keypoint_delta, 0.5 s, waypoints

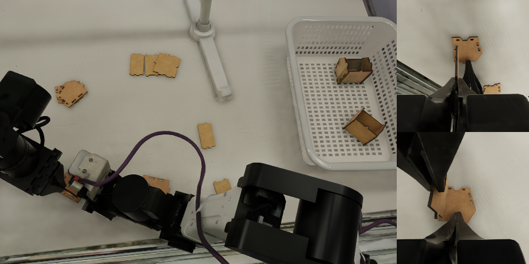R -165 697 150, -88 34 34, 36 0 93, 0. L -201 646 147, 0 100 1, 46 -1 89, 3. Camera 719, 8 93 37, 100 -9 0

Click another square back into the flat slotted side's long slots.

R499506500499497499498497499 L498511498500501491504500499
